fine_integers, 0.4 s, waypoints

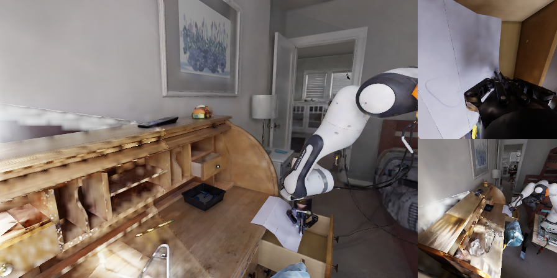R 519 -150 -57, -6 -1 -100, -95 -30 6, 9. Camera 167 679 543, 75 -63 -21, -64 -76 -1
51861,-15037,-5732,24926,-18375,-607,874

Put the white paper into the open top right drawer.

49810,-15681,-9616,24590,-18097,-954,35
